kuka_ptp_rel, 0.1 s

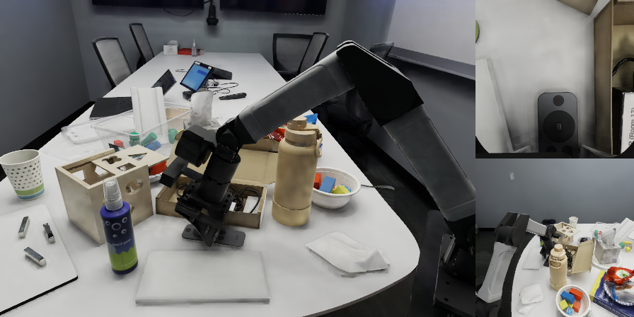R joints 18 132 94 -32 -2 -5, 447 149 16, 32 14 -94, 40 -92 0, 61. Camera 111 554 458, 51 -74 -44, -82 -58 3

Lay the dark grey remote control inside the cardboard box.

PTP_REL {A1 0.04, A2 -0.11, A3 -0.08, A4 0.05, A5 0.01, A6 0.05}
GRIP(61.1)
